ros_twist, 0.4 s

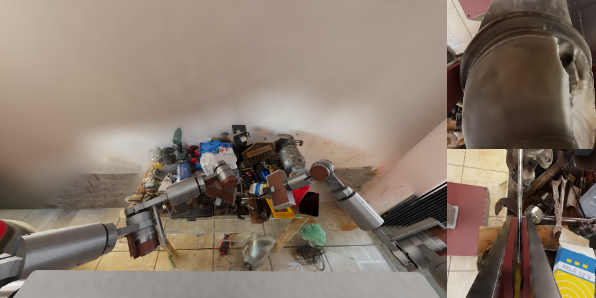R 451 -177 196, 12 58 -81, 98 5 18, 2. L 473 20 101, 0 0 -100, 32 95 0, 81. Base. Camera 61 0 881, 73 1 -68, 1 -100 -1

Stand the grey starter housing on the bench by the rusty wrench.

right_twist: {linear: {x: 0.000, y: 0.000, z: 0.000}, angular: {x: 0.00, y: 0.00, z: 0.00}}
right_gripper: {position: 0.000}
left_twist: {linear: {x: 0.000, y: -0.002, z: -0.052}, angular: {x: 0.00, y: 0.01, z: 0.00}}
left_gripper: {position: 0.041}
cmd_vel: {linear: {x: 0.000, y: 0.000}, angular: {z: 0.000}}
